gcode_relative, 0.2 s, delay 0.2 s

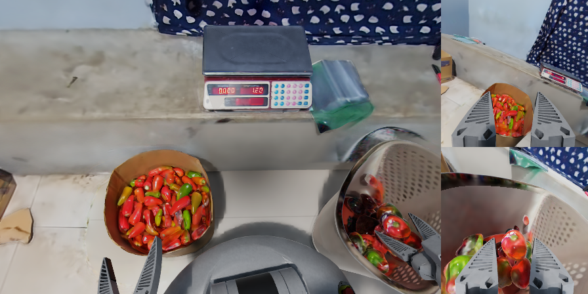R 283 -469 353, 71 -9 -70, 25 -90 37, 99. L 336 261 542, 93 0 -36, 12 -94 31, 119. Base. Camera 265 78 1117, 45 -9 -89, -19 -98 0

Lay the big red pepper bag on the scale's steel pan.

T1 G91 G1 X-0.2 Y0.3 Z-1.0 A0.0 B0.0 C0.0 S78.6
T2 G91 G1 X0.0 Y0.0 Z0.0 A0.0 B0.0 C0.0 S119.0
